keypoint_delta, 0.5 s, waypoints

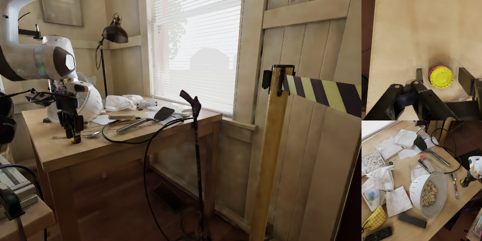R -401 260 669, 0 100 0, -81 0 58, 55. Camera 283, 0 28 96, 100 0 0

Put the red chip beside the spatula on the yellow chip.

R532458534498500503505500497
